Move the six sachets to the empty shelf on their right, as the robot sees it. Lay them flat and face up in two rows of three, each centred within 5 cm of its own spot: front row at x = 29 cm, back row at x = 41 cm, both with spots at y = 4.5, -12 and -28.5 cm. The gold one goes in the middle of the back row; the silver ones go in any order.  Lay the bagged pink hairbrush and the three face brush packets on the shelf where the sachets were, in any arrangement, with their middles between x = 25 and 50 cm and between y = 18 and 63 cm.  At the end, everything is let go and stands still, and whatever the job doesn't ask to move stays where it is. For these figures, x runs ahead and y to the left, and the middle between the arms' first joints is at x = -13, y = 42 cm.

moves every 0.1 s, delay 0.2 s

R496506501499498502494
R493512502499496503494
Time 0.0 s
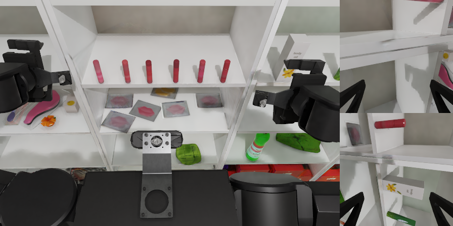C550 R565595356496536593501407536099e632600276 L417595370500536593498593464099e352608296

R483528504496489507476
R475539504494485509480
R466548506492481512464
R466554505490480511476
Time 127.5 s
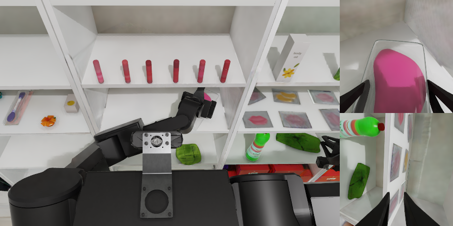C550 R629665362479538590492408537021e627580289 L530675412534560572591499458085e445664360

L501502498
L500498499
L500495499
L499483496
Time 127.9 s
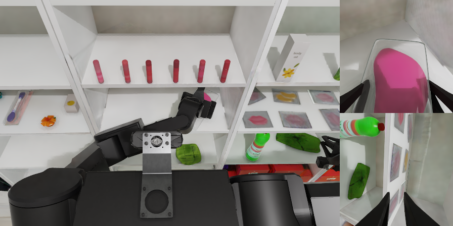C550 R629665362479538590492408537021e627580289 L530676412533561572591500458085e445663360

L498471493
L496464484502502499500
L492468477502502499500e490480512
L492481479502502499500e489483510
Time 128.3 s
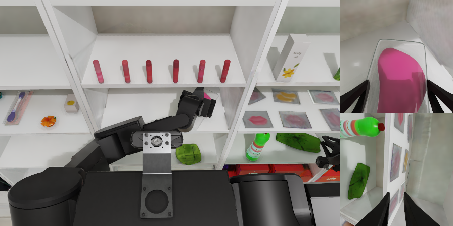C550 R629665362479538590492408537021e627580289 L529671410532563571591500460085e444661362

L494486485503502500500
L497492492
L500494496
L499496500
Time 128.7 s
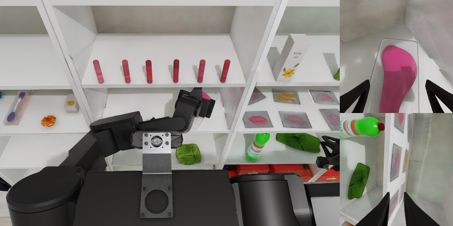C550 R629665362479538590492408537021e627580289 L526665403532562572591500459085e442656365

L499496500
L499496500
L499496500
L499497500
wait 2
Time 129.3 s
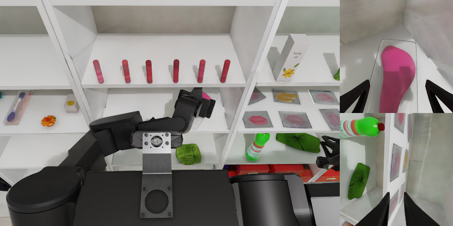C550 R629665362479538590492408537021e627580289 L526664403533561572591500458085e442655365

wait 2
L500501494500500498500
L499501489501499497500
L498504474503498492491
L498510459503497489491
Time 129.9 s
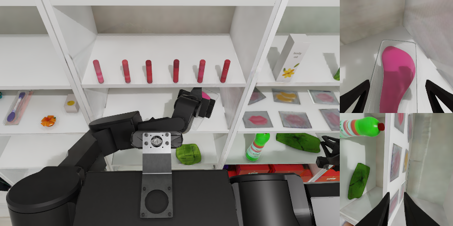C550 R629665362479538590492408537021e627580289 L526663402533559573591499459085e442656364

L494515448501499488488e499528484
L490512448502500488494e496530480
L469507457504501492492
L454513461500502496500
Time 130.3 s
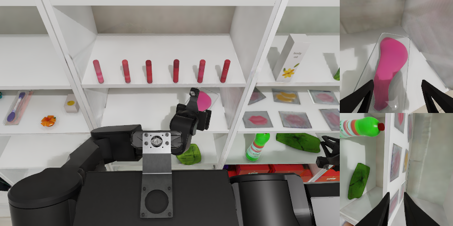C550 R629665362479538590492408537021e627580289 L523663389537547580593489464071e440663360

L440507473503501499500e440530468
L439505477502502501500e434529461
L434506481500501500500
L432498487503502502500
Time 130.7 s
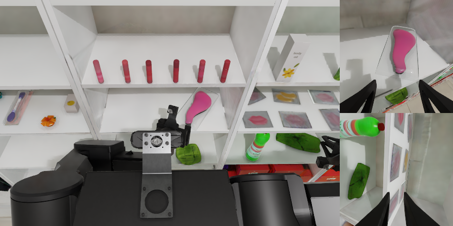C550 R629665362479538590492408537021e627580289 L505666376540542582591488461065e424670352

L432496489503502504500e419483467
L434498488502502504500e419477457
L433500491502500504500
L433498493503500506500
